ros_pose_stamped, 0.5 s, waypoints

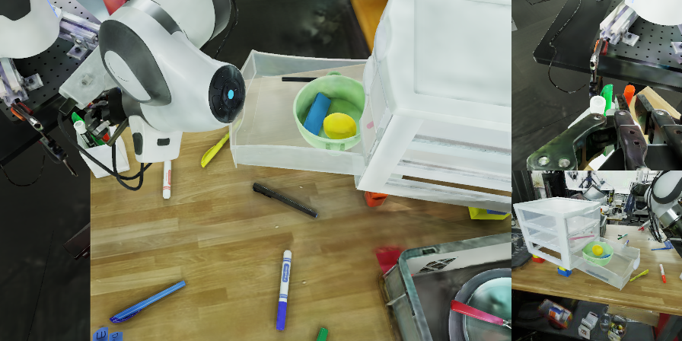R 352 -41 164, -79 -21 -58, -26 97 0, 9. Camera 860 -186 777, -32 35 -88, 73 68 1
pose: {position: {x: 0.3521, y: -0.0415, z: 0.1640}, orientation: {x: 0.116, y: -0.880, z: 0.058, w: 0.457}}
gripper: {position: 0.0095}

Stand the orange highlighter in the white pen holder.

pose: {position: {x: 0.3555, y: -0.0412, z: 0.1445}, orientation: {x: 0.111, y: -0.883, z: 0.062, w: 0.452}}
gripper: {position: 0.0026}
